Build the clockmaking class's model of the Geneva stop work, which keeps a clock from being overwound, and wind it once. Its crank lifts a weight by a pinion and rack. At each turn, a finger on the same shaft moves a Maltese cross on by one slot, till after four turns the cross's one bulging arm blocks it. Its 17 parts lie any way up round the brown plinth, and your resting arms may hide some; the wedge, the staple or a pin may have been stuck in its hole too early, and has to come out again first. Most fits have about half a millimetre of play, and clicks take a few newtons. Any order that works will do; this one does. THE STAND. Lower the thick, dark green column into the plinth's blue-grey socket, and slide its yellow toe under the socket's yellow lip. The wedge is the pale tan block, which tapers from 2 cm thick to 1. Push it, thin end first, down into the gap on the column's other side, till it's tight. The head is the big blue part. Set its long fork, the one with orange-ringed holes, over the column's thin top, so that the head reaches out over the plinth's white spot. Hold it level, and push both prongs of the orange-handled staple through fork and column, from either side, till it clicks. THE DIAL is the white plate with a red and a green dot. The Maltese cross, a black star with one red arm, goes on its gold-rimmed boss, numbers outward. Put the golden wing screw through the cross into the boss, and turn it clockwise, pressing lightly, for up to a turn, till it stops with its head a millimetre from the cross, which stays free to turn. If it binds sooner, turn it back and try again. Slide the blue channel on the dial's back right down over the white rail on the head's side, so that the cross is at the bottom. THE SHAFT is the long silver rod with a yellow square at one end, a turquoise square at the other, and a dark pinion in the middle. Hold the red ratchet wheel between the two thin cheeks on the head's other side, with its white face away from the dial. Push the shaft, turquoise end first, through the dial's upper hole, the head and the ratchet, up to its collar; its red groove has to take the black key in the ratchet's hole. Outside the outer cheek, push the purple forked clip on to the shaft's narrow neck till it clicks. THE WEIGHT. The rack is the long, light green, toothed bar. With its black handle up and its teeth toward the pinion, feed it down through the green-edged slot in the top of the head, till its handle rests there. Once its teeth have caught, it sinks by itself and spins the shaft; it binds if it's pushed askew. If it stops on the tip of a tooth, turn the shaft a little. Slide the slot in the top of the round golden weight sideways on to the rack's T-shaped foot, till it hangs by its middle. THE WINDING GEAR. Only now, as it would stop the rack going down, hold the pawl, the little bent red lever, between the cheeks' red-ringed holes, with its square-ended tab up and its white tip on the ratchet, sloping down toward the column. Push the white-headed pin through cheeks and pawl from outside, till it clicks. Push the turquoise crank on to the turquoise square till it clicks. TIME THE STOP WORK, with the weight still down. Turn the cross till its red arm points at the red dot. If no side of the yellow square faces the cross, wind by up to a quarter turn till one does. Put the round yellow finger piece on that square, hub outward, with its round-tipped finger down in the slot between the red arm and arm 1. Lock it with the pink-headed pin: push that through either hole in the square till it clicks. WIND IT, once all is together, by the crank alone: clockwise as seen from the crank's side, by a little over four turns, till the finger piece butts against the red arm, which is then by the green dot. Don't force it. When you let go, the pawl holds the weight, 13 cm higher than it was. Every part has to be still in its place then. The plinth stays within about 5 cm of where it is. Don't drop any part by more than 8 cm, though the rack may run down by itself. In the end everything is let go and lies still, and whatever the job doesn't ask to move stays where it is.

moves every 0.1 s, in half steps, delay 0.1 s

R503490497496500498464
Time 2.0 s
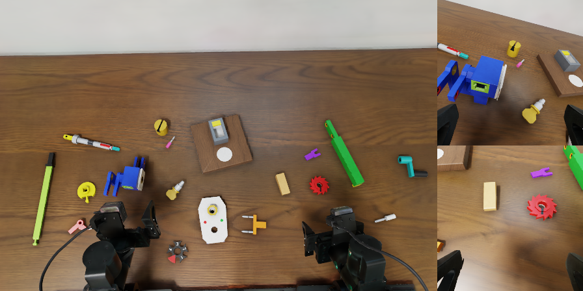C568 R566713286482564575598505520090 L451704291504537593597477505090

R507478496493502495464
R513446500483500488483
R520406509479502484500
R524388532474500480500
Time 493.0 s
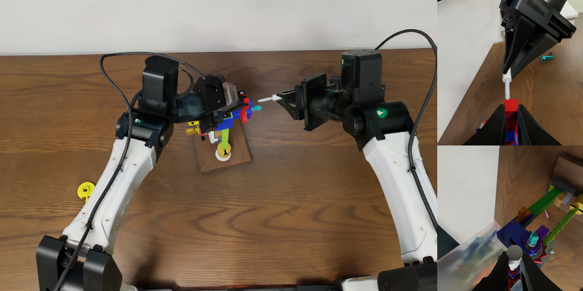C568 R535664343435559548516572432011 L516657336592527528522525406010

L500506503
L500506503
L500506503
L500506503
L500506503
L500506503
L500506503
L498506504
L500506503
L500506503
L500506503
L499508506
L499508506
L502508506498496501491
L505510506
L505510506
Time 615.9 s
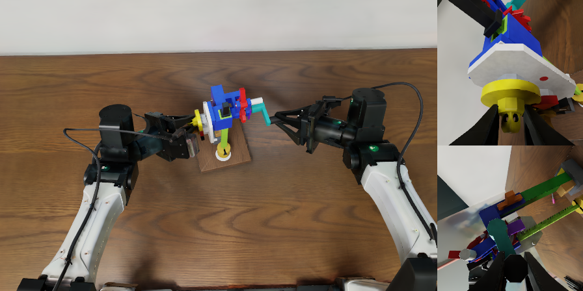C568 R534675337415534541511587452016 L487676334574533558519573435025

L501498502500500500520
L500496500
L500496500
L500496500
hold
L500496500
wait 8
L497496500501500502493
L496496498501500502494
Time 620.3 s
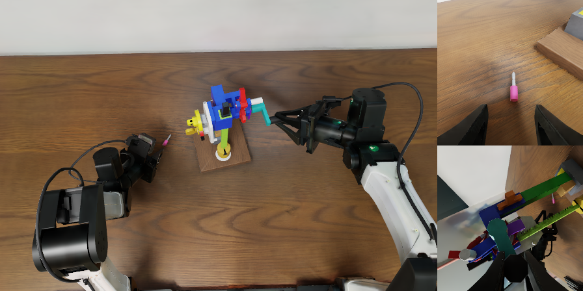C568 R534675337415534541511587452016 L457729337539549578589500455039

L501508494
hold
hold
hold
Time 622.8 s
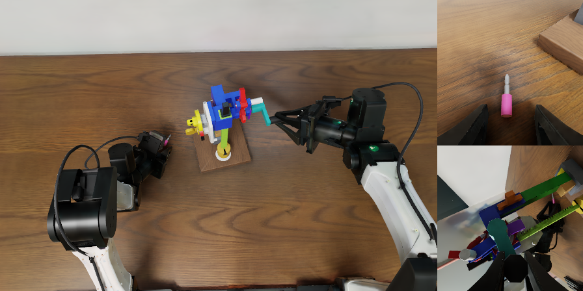C568 R534675337415534541511587452016 L461735343540550577589500454039

L497500513
L497500513
L497500513
L497500513
L498500507
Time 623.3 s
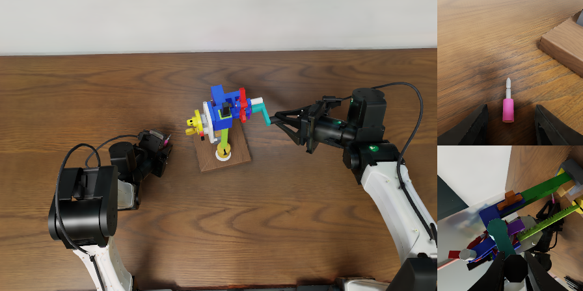C568 R534675337415534541511587452016 L461735344539549578589500455039

L498500504
hold
hold
hold
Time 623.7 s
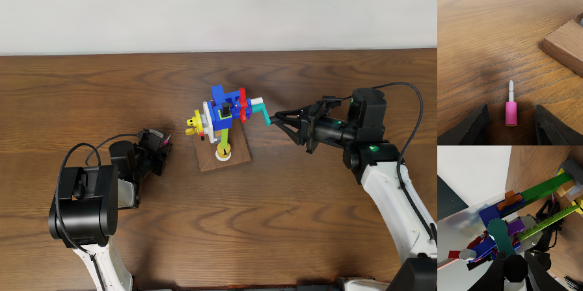C568 R534675337415534541511587452016 L461735344539549578589500455039

hold
L500500500500500500460
L500500500500500500460
L500500500500500500486
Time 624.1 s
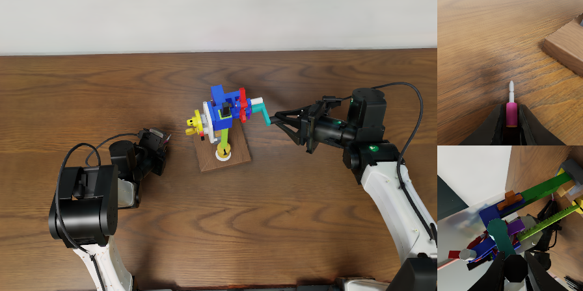C568 R534675337415534541511587452016 L461735345539549578589500455011

L502500499500500500493
L502500499500500500493
L502500499500500500493
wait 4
L499498498
L497498500
L497492500
L497488500
L497480500
L497470500
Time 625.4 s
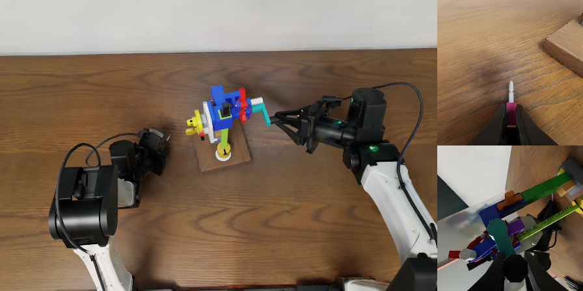C568 R534675337415534541511587452016 L461735345539550578590500455008

L497458500
L497444503
L503420503507498496493
L510402502511496494493
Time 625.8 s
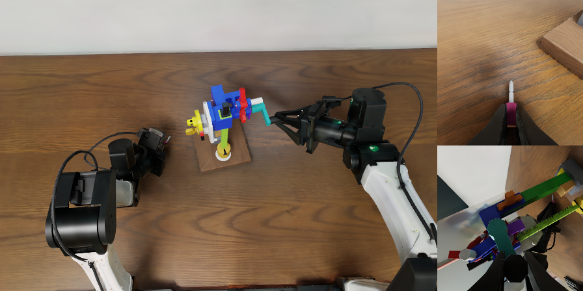C568 R534675337415534541511587452016 L461733343538554575590497456008

L523384481509486482493
L534378459506476469493
L537386431502464455493
L535400420497456443493
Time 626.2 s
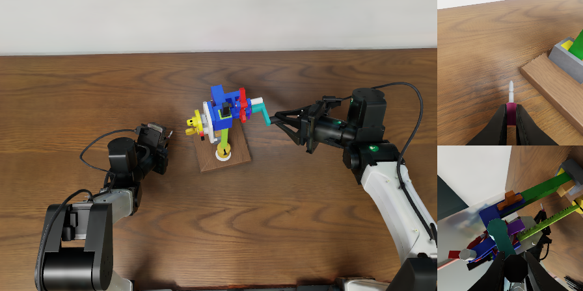C568 R534675337415534541511587452016 L467715337538546580592489463008

L525424410494454433493
L517438411495452427493
L512448420495454421493
L511446434498456416493
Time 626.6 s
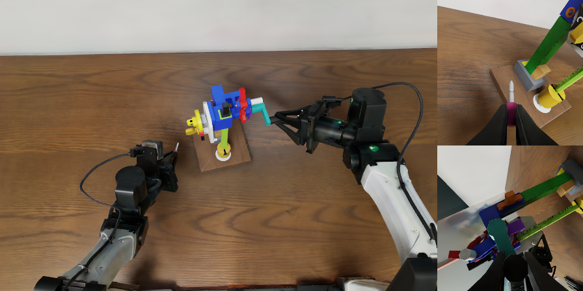C568 R534675337415534541511587452016 L474705323536538585590463479008

L516438463499458413493
L524432483499462413493
L527426496499466410493
L523424497499466410493
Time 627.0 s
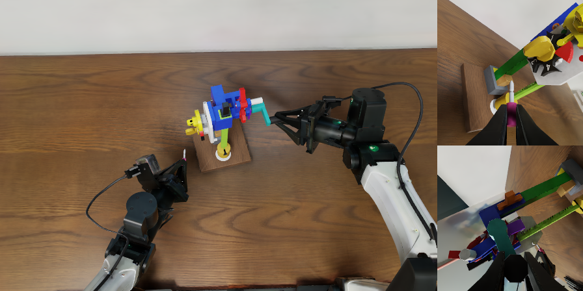C568 R534675337415534541511587452016 L481696316534524591570429492008

L520422499498470409493
L518412500501472406493
L514404511505476408493
L511406520505480411493
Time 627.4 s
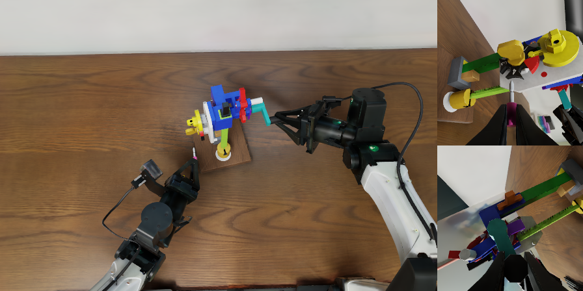C568 R534675337415534541511587452016 L489686315531511594530405501008

L497430531504484432493
L490452539502490452493
L487466529502494470493
L488470517503496482493
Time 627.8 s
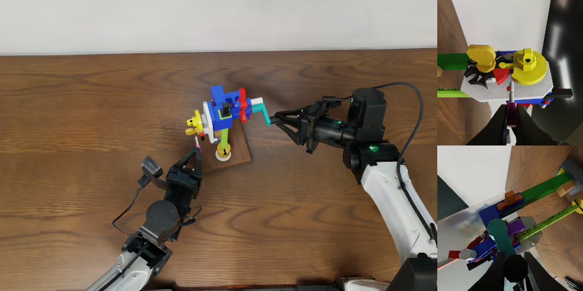C568 R534675337415534541511587452016 L490681319527505596505400503008

L492470509507498489493
L494470508506498492493
L494472508508498494493
L494470508509498495493
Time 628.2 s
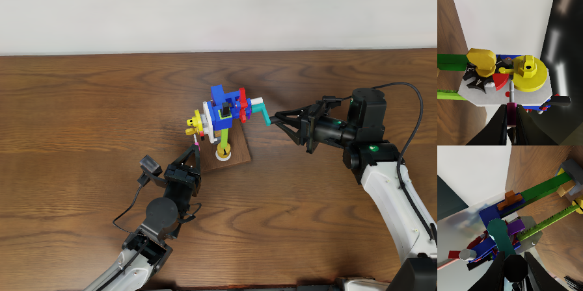C568 R534675337415534541511587452016 L489680320526504597500400504008

L495478504507500496493
L498486501
L500492500
L503492500
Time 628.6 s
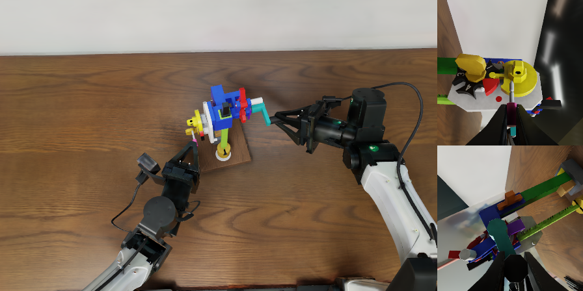C568 R534675337415534541511587452016 L489678321525501597499400502008

L502494499
L502496499
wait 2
L498496501
L498494504
L498494507
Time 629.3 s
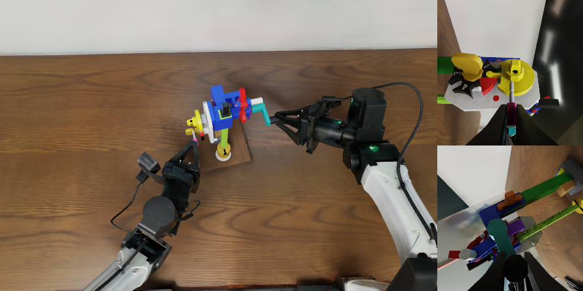C568 R534675337415534541511587452016 L489677321526500597498400501008

L499494508500498503493
L499500508
L499504508
L498512507
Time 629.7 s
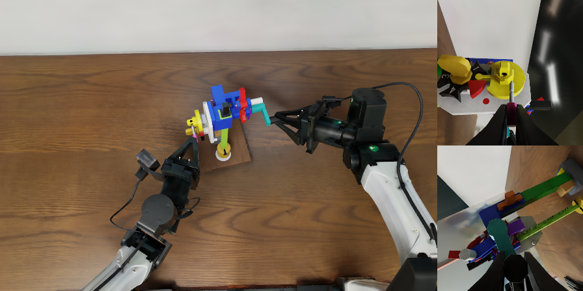C568 R534675337415534541511587452016 L489674322526498597497400499008

L498514504495500504493
L500516503495500504493
L500516503495500504493
L500518503495500504493
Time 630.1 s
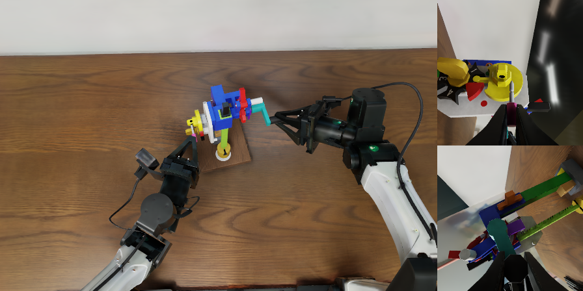C568 R534675337415534541511587452016 L488674322525498597497400499008

L500516503495500504493
L501512502
L500508500
L500504500
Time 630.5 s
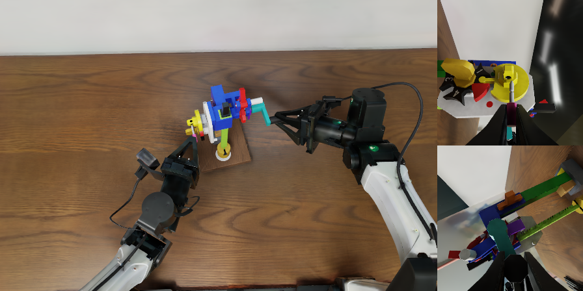C568 R534675337415534541511587452016 L488675322525500597498400500008

hold
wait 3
L500502503
L501504504
L500502503
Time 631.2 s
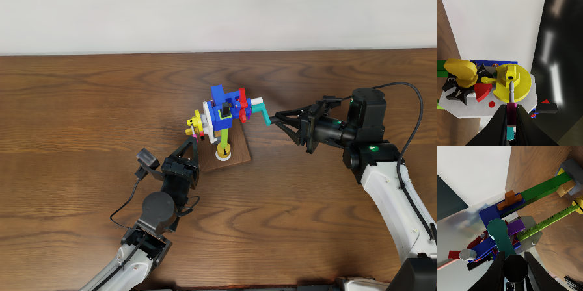C568 R534675337415534541511587452016 L488676323525501597499400501008

hold
L498494501
L498494501
L498494501
L500494500
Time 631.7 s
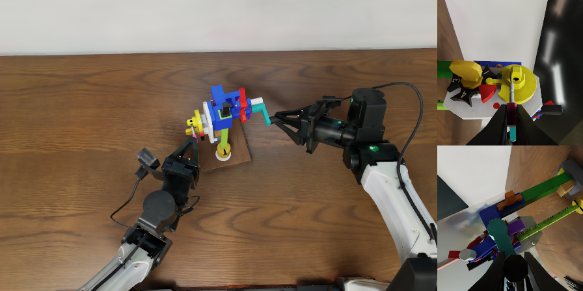C568 R534675337415534541511587452016 L488677323525502597499400502008

L500496500
hold
hold
hold
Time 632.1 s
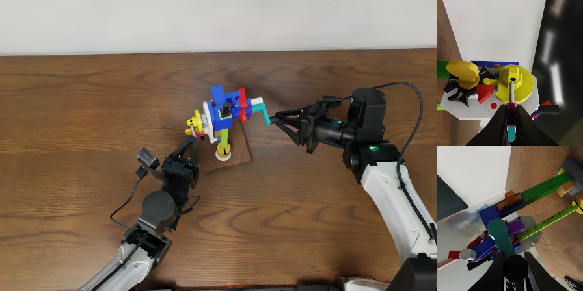C568 R534675337415534541511587452016 L488676323525501597499400501008

hold
L500500503
L500500503
L499500506
L499496506
L501494507
L501492507
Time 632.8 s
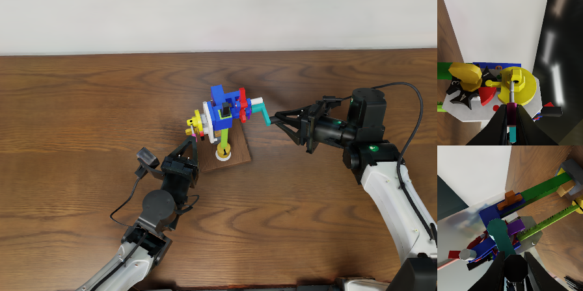C568 R534675337415534541511587452016 L488677324525501597499400502008

L499492508
L498494510
L498494510
L496494511
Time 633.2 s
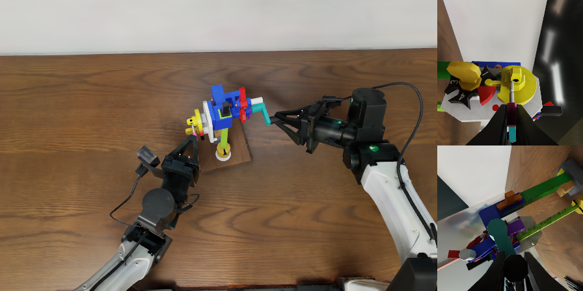C568 R534675337416534541511587452016 L488677324526501596499400501008

L496494511
L496494508
L496494508
L496494508
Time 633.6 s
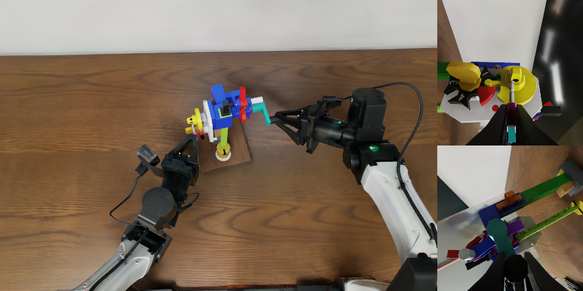C568 R534676337416534542511587452016 L488677325527501596499400501008

L496494508
L497496505
L498496504
L498496504
L497496503
L497496503
L500496503
L498496501
L498496501
L500496503
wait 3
L498494501498500501493
L497492503497500503493
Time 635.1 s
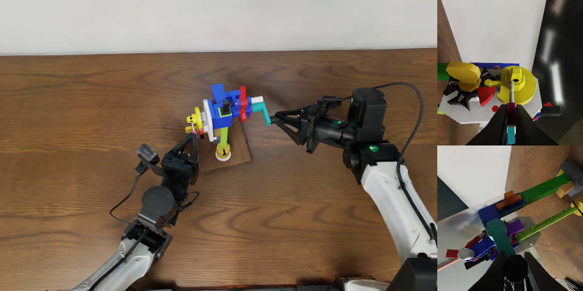C568 R535676337416534542511587452016 L488676325526501596499400501008

L502492499
L506494498
L506496498503500500493
L506498498
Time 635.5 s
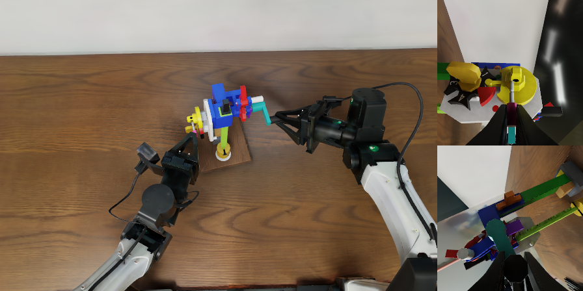C568 R535676337416534542511587452016 L488676325527503596500400503008

L500500497504500502493
L496502498
R497498497 L493502498504502502493
R497498497 L490500498
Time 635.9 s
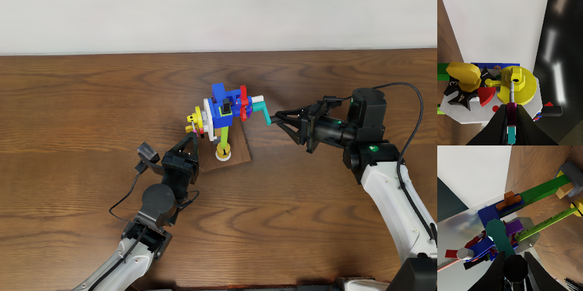C568 R535676337416534542511587452016 L489676326527502596500400502008

R497498497 L490500498500502500493
R497498497 L487498497
R496498495 L490494498497498500493
R497498497 L492492499
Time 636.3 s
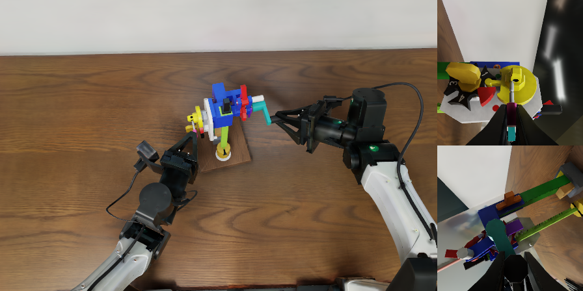C568 R535676337416534542511587452016 L488676325530502596501400502008

R497498497 L493490501497494497493
L494490502499492496493
L497492500500492497493
L502494499502490496493
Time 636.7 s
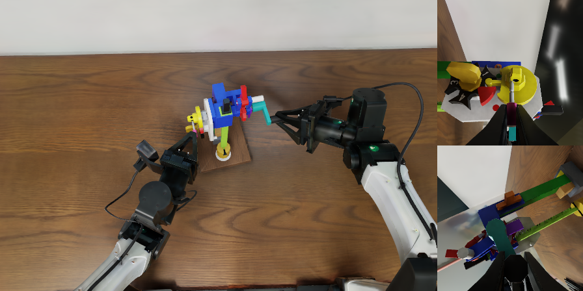C568 R535676337416534542511587452016 L488676325529504595501400504008

L503496497503492497493
L503498497503494497493
L499500498506496498493
L496502498506496498493
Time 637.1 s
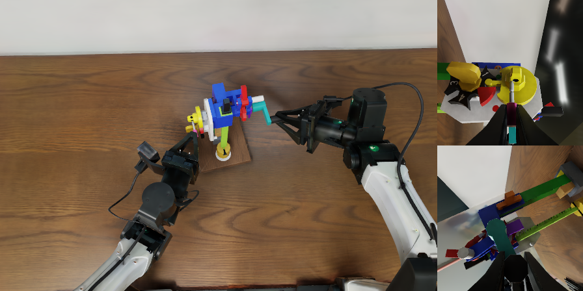C568 R535676337416534542511587452016 L489676326527504596501400504008

L495504497
L492504496503500500493
L490504498
L487502497503502500493
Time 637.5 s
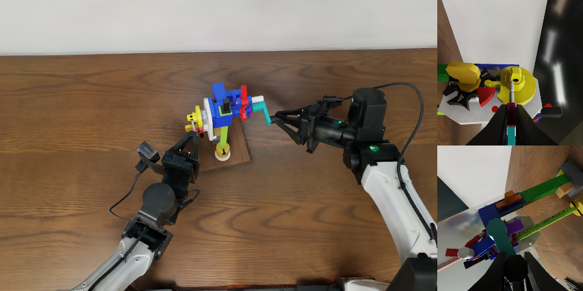C568 R535676337416534542511587452016 L488676326526502596500400502008

L487500497500502500493
L486498499
L490496498
L495496497499494498493
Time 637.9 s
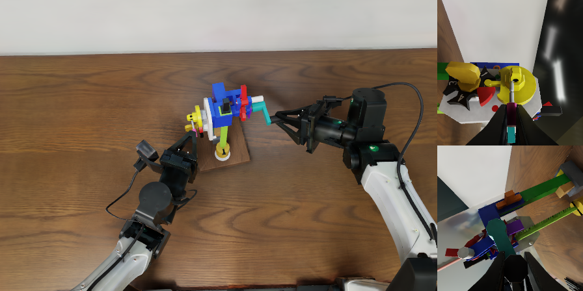C568 R535676337416534542511587452016 L488676326529502596500400502008

L496496495
L499496496502494499493
L497496497
L497498497
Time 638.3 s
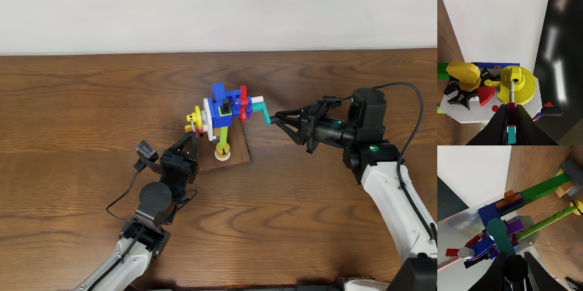C568 R535676337416534542511587452016 L488676326528503596501400503008

L497498497
L497498497
L497498497
L497498497
L497498497
L497498497
L497498497
L497498497
L497498497
L497498497
L497498497
L499498496
L501496492500498500493
L502496490
L501496489
L501494489499500498493
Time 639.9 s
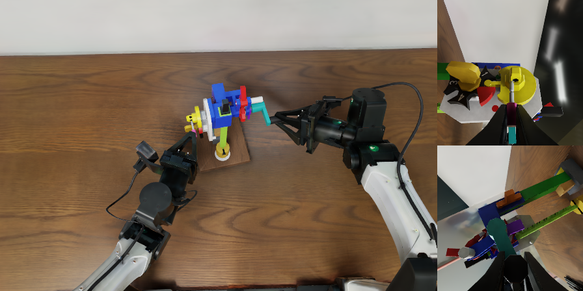C568 R534675337415534541511587452016 L488676326528503596501400503008

L503494487
L503494487
R503502503 L504492486
R503502503 L503492487
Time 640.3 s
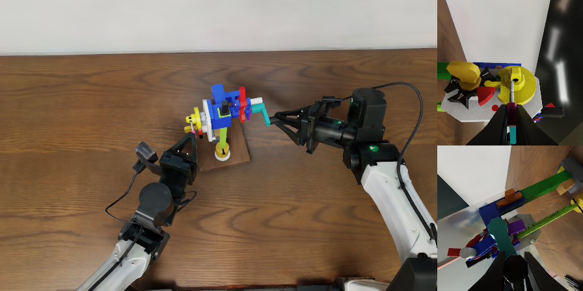C568 R534675336415533541511587452016 L488676325528505596501400505008

R503502503 L501492489
R504502505 L502492493
R504502505 L502492496
R504502505 L503492495
R504502505 L503492495
R504502505 L503492495
R503502503 L503492495
R503502503 L503492495
R503502503 L503492495
R503502503 L503492495
R503502503 L503492495
R504502502 L503494495
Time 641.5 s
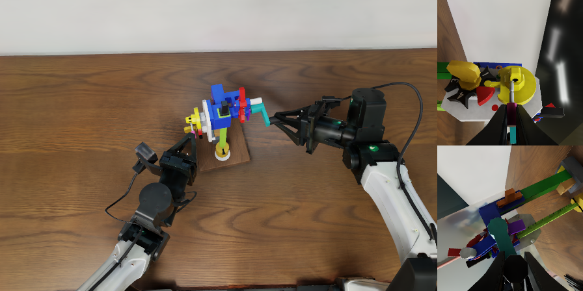C568 R534675336415533540511587452016 L488676325528505596501400505008

R505502503 L502496496
R505502503
R505502503
R505504503
R505502503
R505502503
R504502502
R503502503
R503502503
R503502503
L498502501
